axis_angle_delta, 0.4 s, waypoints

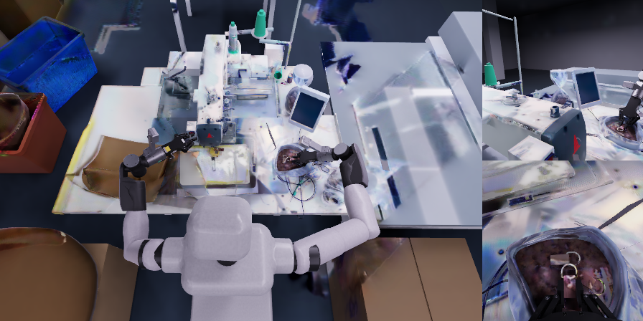R 497 -300 43, 23 65 -72, 94 -33 0, 15. L 496 173 231, 58 -81 -9, -81 -58 0, 19. Camera -109 -28 1208, 45 -1 -89, 1 -100 1

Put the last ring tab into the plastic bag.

right position: 0.1 0.1 0.1; rotation: 0.48 -0.67 0.56 0.4; gripper: 3.2
left position: 0.0 0.0 0.0; rotation: -0.48 -0.08 0.88 0.7; gripper: 2.0
